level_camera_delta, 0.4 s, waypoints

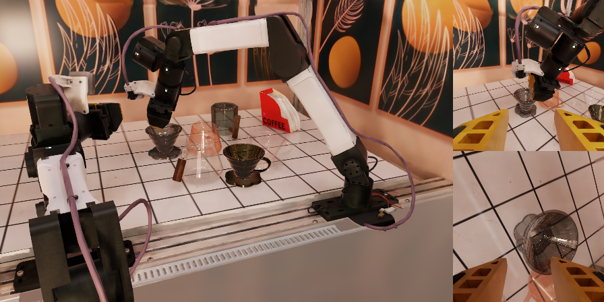R -181 333 993, -31 88 37, 9 -37 93, 42. L -257 240 788, 26 -8 96, 96 -7 -26, 42. Camera 467, 0 39 92, 100 -1 0

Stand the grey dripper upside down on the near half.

R505511499502500493501 L500500500500500500501
